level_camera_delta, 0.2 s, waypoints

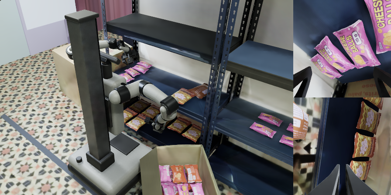R 96 1227 1416, 5 77 63, 37 -60 70, 9. L -106 906 1808, 29 92 25, -94 32 -9, 89. Camera 1592, 0 56 83, 100 0 0

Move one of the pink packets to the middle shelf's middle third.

R500500500500500500499 L499502489489497499500
